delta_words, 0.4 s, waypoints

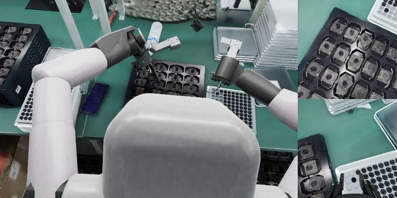R 312 796 576, 22 88 42, 89 0 -47, 31. L 30 812 609, 32 94 11, 31 0 -95, 31. Camera 903, 0 85 52, 100 0 0

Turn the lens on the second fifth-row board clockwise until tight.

done
